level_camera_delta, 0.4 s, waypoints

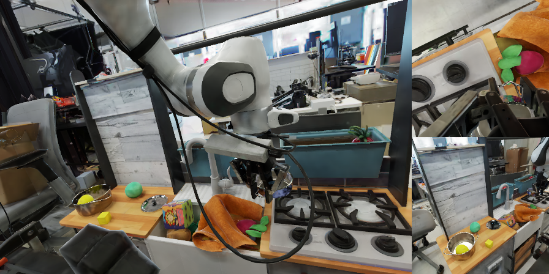R 79 299 417, 0 100 0, -74 0 67, 35. Camera 411, -6 30 95, 98 19 0

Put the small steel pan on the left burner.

R569547517500504500466
